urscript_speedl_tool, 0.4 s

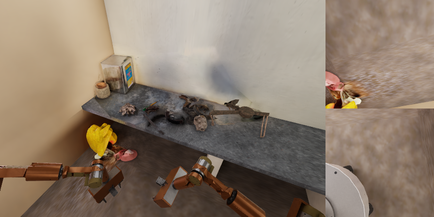R -10 758 323, -43 87 25, 51 1 86, 84. L -267 869 352, 1 100 0, -63 1 -78, 84. Base. Camera 963, 0 63 77, 100 0 0

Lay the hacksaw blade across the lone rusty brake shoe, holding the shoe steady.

speedl(in_tool([0.000, 0.000, 0.000, 0.00, 0.00, 0.00]), a=5) # right
rq_move(0) # right
speedl(in_tool([0.000, 0.000, 0.000, 0.00, 0.00, 0.00]), a=5) # left
rq_move(0) # left
set_base([0.050, 0.005, -0.021])
